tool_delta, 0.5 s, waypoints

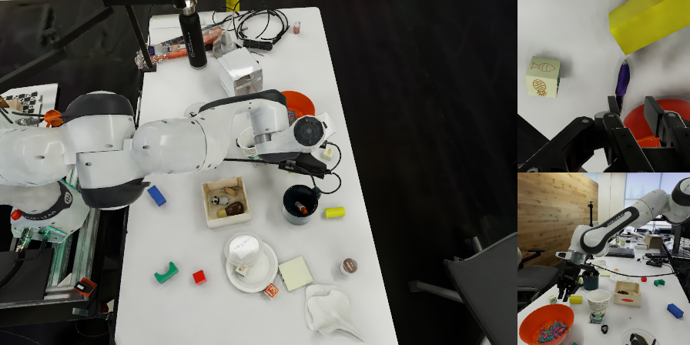R 146 938 591, 11 88 46, -97 0 23, 31. Camera 999, 0 89 45, 100 1 0

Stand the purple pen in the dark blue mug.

R501500551499501500499
